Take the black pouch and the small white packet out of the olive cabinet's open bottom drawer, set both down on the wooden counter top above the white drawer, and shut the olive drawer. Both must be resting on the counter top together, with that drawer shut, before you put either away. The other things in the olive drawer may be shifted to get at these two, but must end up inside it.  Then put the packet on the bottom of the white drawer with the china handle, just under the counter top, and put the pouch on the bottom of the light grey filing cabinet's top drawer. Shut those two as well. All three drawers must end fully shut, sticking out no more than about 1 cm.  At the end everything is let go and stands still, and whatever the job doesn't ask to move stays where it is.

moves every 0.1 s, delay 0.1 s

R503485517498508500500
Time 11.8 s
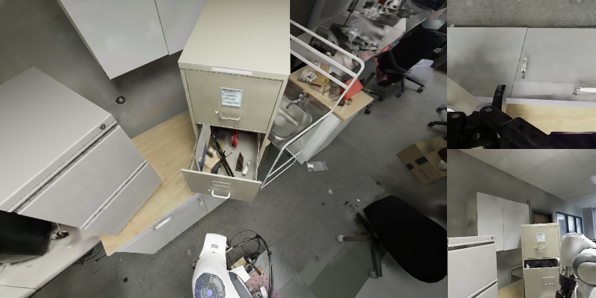C559 R488709262497596529417513446088e560637147

R506470535497516501500
R508456552495522501500
R510448563493525500500
R509448569492526500484
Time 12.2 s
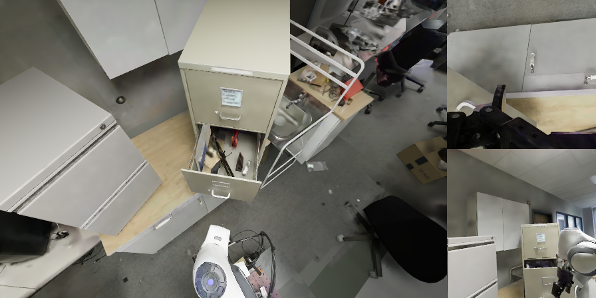C559 R490700271498596528409510460088e554632151

R508451572491526500484
R507461568491522500472
R507469563491519499481
R506475558492517499488
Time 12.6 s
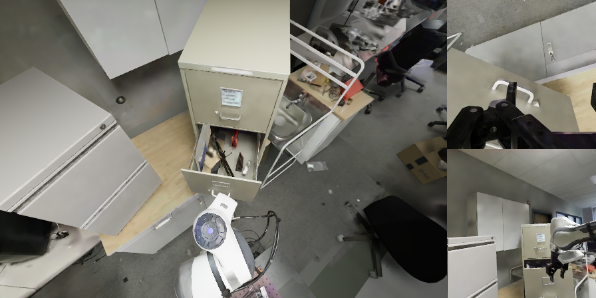C559 R493688289501598521402506481060e544624165

R505481543494513499500
R505484542495512499500
R507485543495512500500
R509485548495513500500
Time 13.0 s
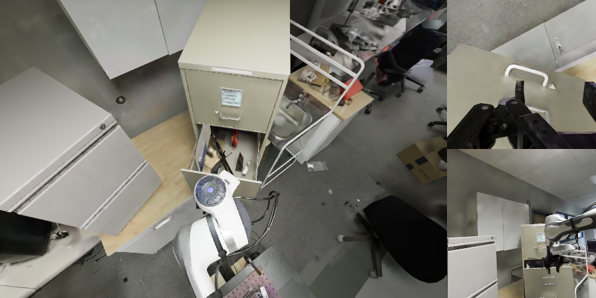C559 R495684303503599515400504494057e538620181

R508487540495510500500
R508491543494510500500
R508494545494510501500
R508494550494511501500
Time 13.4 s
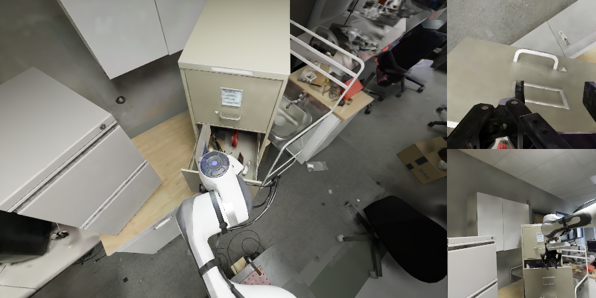C559 R497682312503599512400503501057e535619191

R506495541494509501500
R505498542494509502500
R504501544493510503500
R506502548493511504500
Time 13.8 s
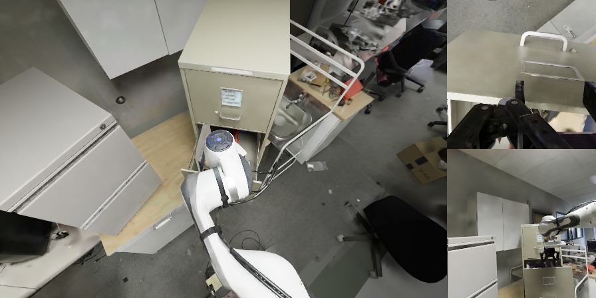C559 R500683324503600507400503509057e532620204

R505501540494509503500
R503513534495507503500
R501523528495506502500
R500520519496505502500
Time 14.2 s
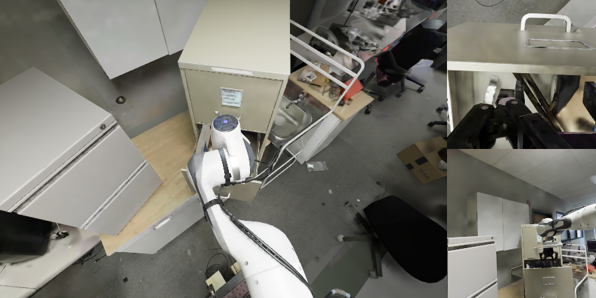C559 R502688334502600502401501516057e530623216

R499522512497504502500
R498521507499503502500
R496515498501502502500
R496510489501502502500
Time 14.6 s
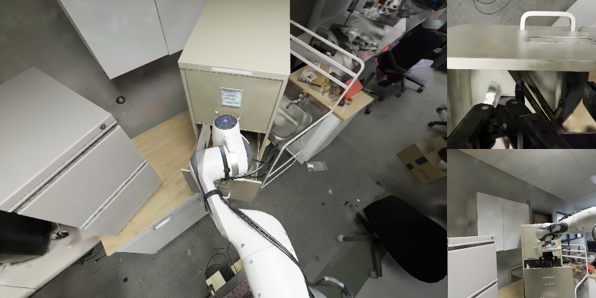C559 R502695337502600499402502517057e529625220

R495504479501502502500
R493499472502502502500
R492495465502502502500
R491494460502502502500
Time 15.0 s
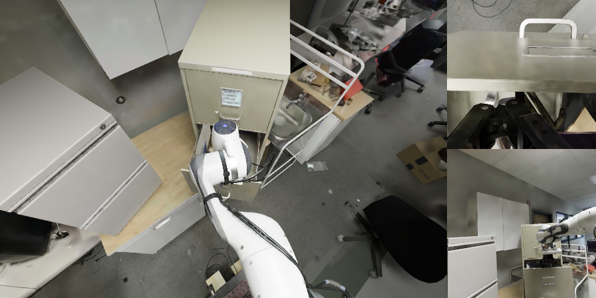C559 R501698333501600499402502518057e529624217

R491495452
R489497440
R487497429
R486497421
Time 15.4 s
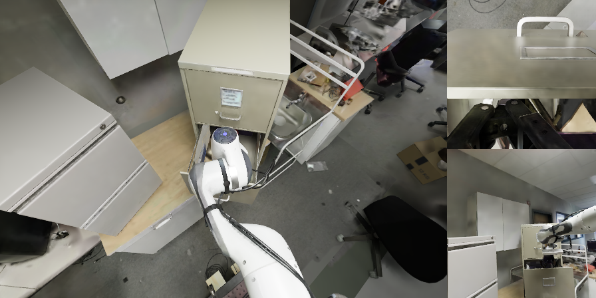C559 R500697325501600502402500518057e531621208

R487497429
R487498428
R487498428
R489499438
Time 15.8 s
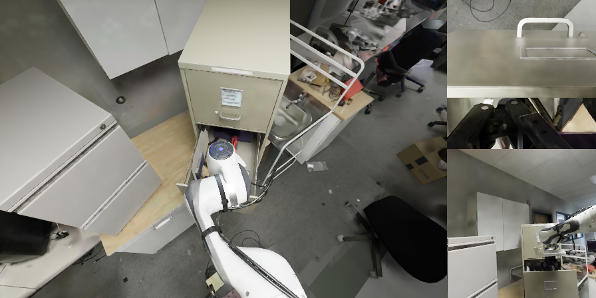C559 R497697312501600501402501519057e533619198

R490499444
R491499449
R495498468
R498497484
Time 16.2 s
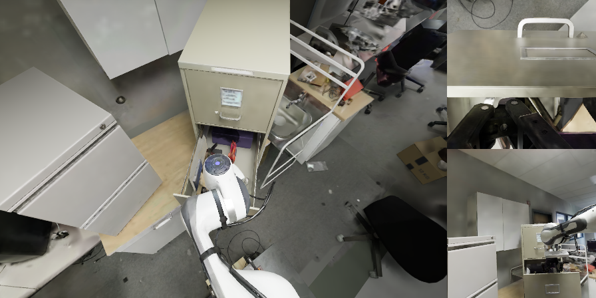C559 R496696304501600501402501519057e534619191

R504496504
R508494520
R508494522
R512494533498502499500
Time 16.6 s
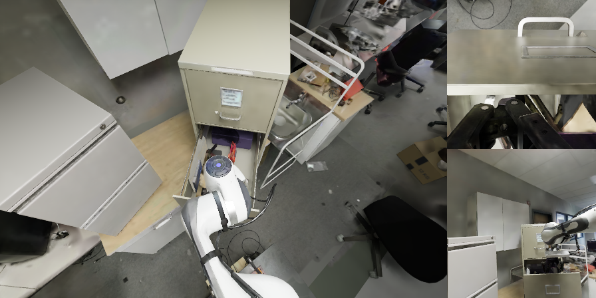C559 R497696306500600501402500520057e534619192

R514496540498503497500
R515496540498503496500
R518499544498504494500
R521501546498506493500
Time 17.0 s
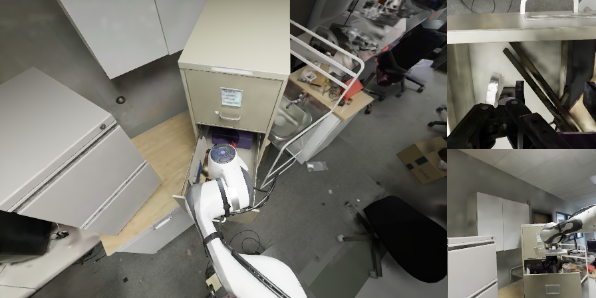C559 R501696316502600501403502523057e533620201

R522502548498508492500
R518501538498507493500
R517506537498507493500
R517511537498507492500
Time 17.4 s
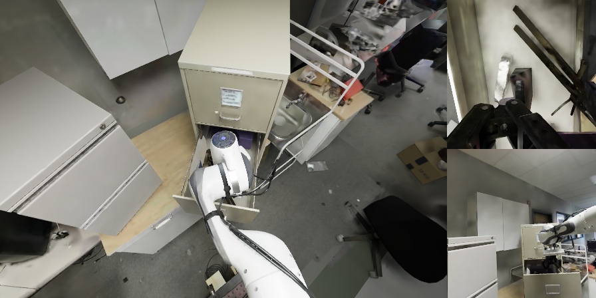C559 R506698327508600499404507528057e530622211

R518514538498508492500
R514511530499506494500
R512512525499506495494
R511511520499505495494
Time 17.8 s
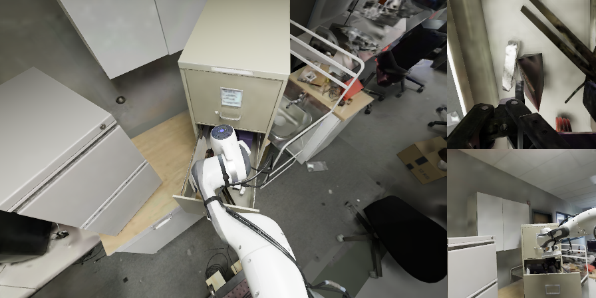C559 R510704335513599497406513533056e529625220

R510510518500504496495
R510509517500504496500
R509508515501503496500
R508506515501503497500
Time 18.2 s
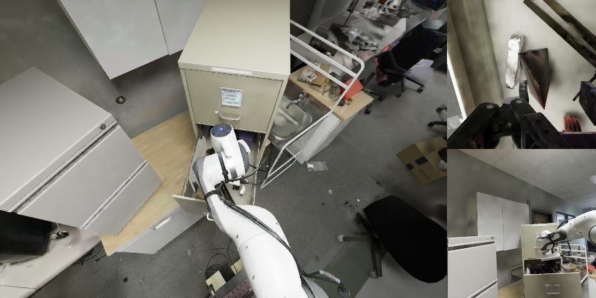C559 R512709338516599496408516535051e528627225

R507505514501503497500
R506504514502503498500
R506503514502503498500
R506503514502502498500
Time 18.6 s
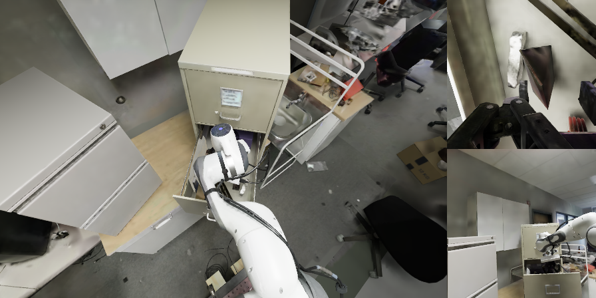C559 R512711340517598495409518536051e527628227

R506501513502502498500
R505500511502502498500
R504498510502502498500
R504497509
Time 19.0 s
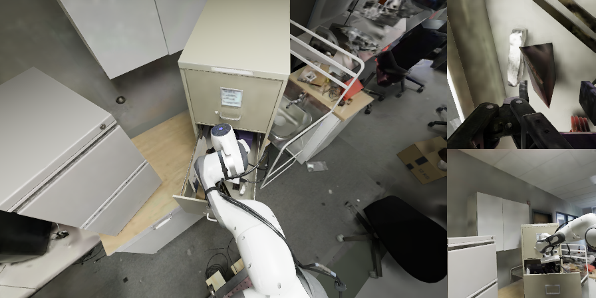C559 R513713341518598495409518537051e527628228

R503496509
R503496508
R503497507
R502498505
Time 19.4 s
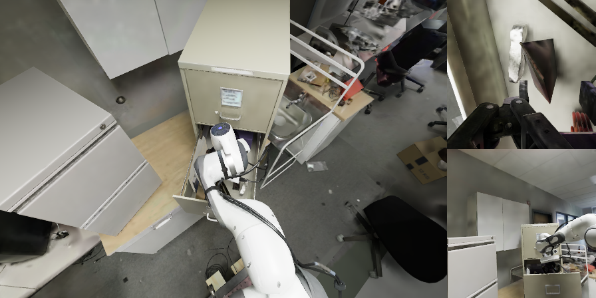C559 R514712342519598496410519538051e527629229

R501500502
hold
hold
hold
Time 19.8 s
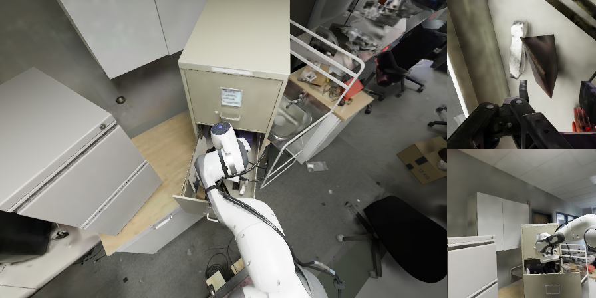C559 R514712343519598496410519539051e527629229

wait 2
R503514501503498501500
R507528502505496502500
R511540501506495502500
R513548496506495502500
R513548494505494502500
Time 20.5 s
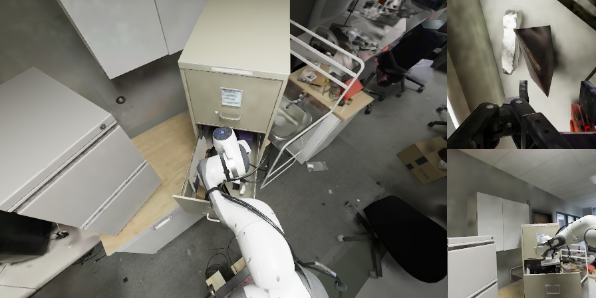C559 R515721346518598503409515538051e528629229

R511536492503495502500
R510531492502495501500
R509527493501496501500
R508525495501497501500
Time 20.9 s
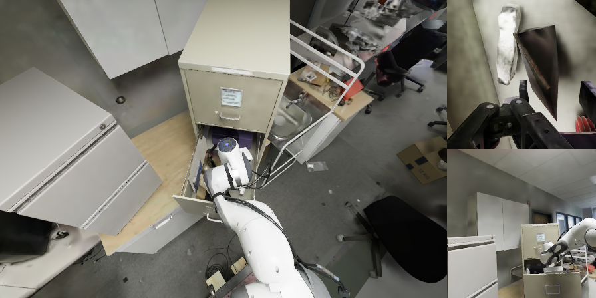C559 R518732346516599507408512536051e528629230

R507522495500497500500
R507519496
R507516496
R507514496
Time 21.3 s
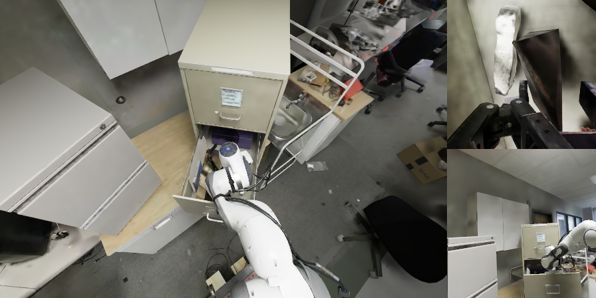C559 R518737346516599507408512536051e528630231

R507513496
R507512496
R507512496
R507512496
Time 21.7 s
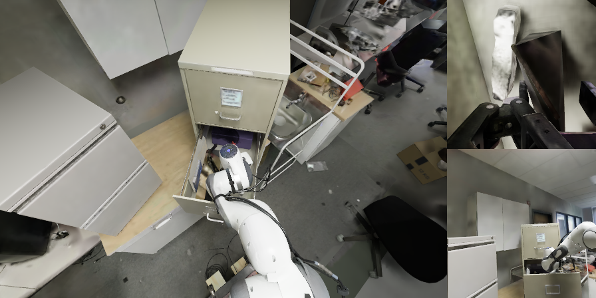C559 R519741346516599507407512536051e528631233

R507509496
R507506496
R506503496
R506502495500498500460
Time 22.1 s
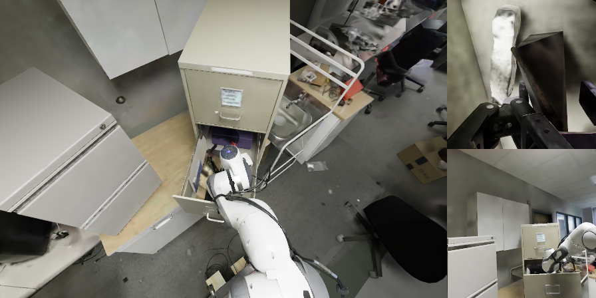C559 R519743346516598507407512535050e528631233

R505501495500498500460
R502500495500499500460
R500498496500499500461
R499499495500500500470
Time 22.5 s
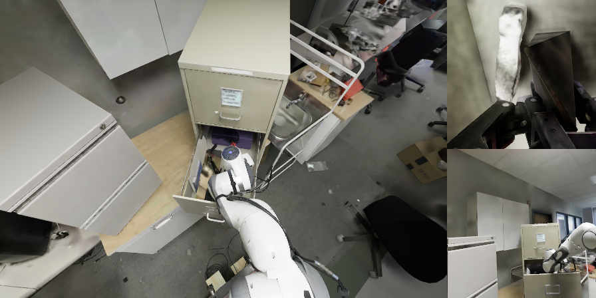C559 R520743346516598508407512534025e528631233

R500500495500500500476
R500500496500500500477
R500500497500500500477
hold
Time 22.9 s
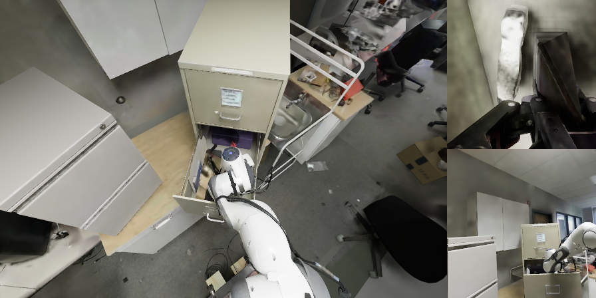C559 R521743345516598508407512534024e528630232

hold
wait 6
R497485500
R494469498
R492452497
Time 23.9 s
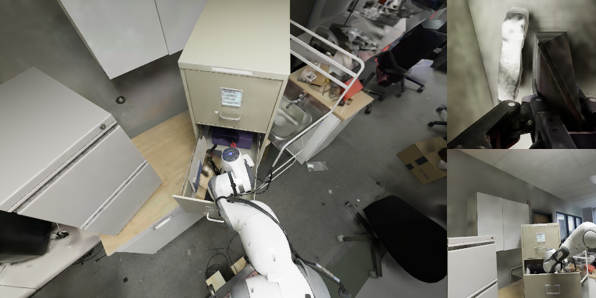C559 R520742345516598508407512534024e529629230

R490438495
R489429495500499501490
R487426495
R485423494500497501490
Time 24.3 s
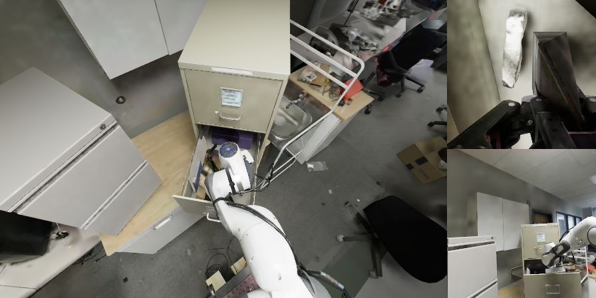C559 R518725343516598509407513533024e529626224

R482421493500496502490
R479420494501496503490
R478420494501496504490
R476421495501496505490
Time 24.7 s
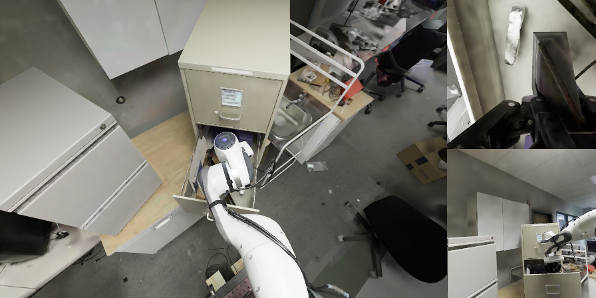C559 R513702341515598512405511530024e530623217

R474422497500496505490
R472426498500496506490
R469429500500495506490
R457439500499491508490
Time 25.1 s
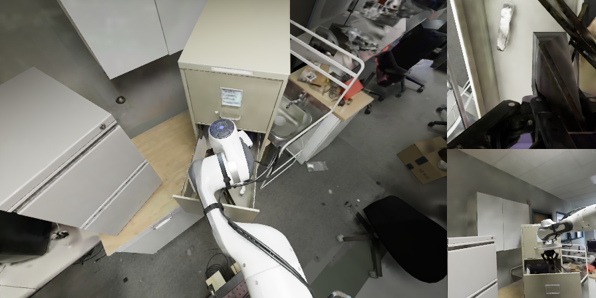C559 R506681339510598515404506526024e530622213

R445447500498488508490
R441461501497487508490
R441472503497488507490
R445481505497489506490
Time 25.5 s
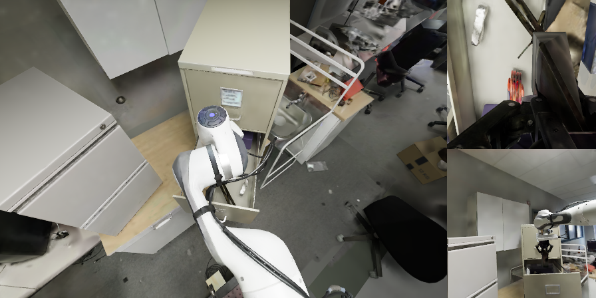C559 R489667337501599516401499513024e528623215

R462488507497492504490
R462490505498492504490
R459490503498492505490
R452490500498491505490
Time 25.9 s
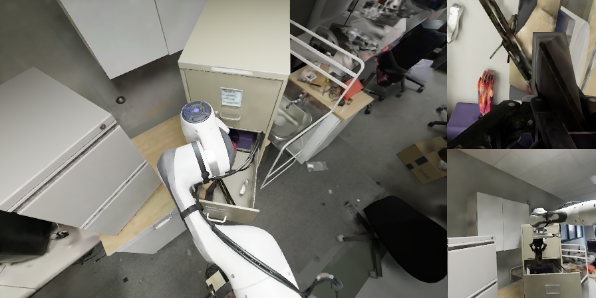C559 R480666337497599515400496506024e525624218

R462491501498493504490
R460494500498493504490
R458496499498493505490
R452498498498492505490
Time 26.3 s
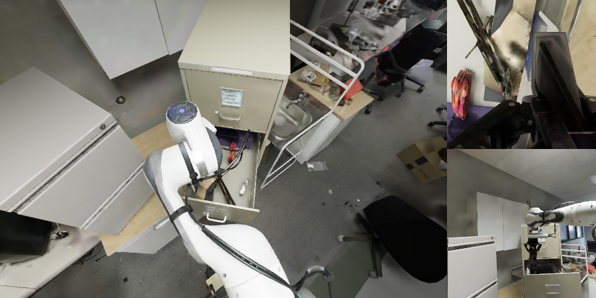C559 R467666335493599514400493498024e523625220

R462497500499494504490
R460500501499493504490
R458503501500493505490
R452506500500493505490
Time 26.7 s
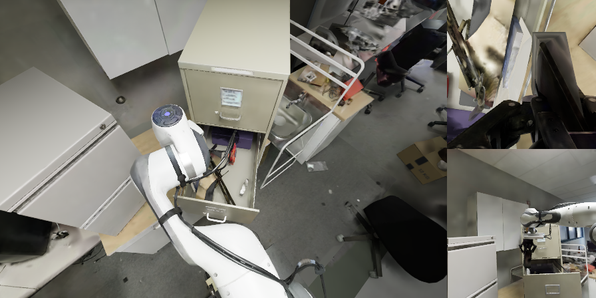C559 R458667333491599513401492493024e521626221

R461503502500494505490
R461507501500494505490
R459509501500494505490
R455513499500494505490
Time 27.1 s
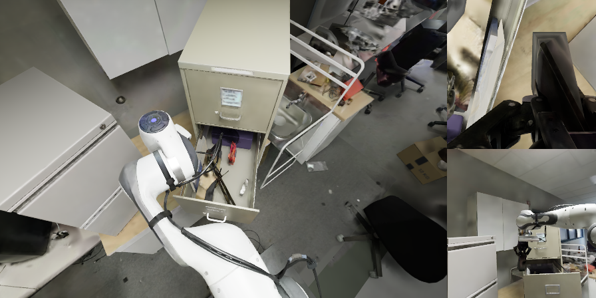C559 R448671331488598513401490486024e518627222

R464510500500495504490
R464514499500495504490
R464517498500496504490
R460521496500495504490
